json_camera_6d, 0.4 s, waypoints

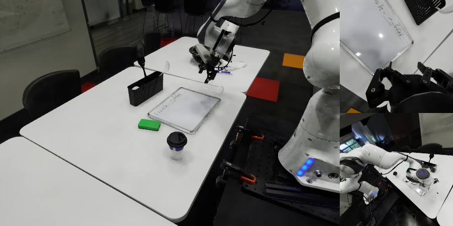R 193 -205 1224, -31 67 67, -28 -74 61, 87. Camera 663, -1 -81 -59
{"arm": {"position": [0.193, -0.205, 1.224], "rotation": [-0.907, -0.005, -0.421, -0.280, -0.740, 0.612], "gripper": 0.087}}

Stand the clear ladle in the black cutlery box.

{"arm": {"position": [0.268, -0.193, 1.262], "rotation": [-0.899, -0.421, -0.122, 0.166, -0.585, 0.794], "gripper": 0.088}}
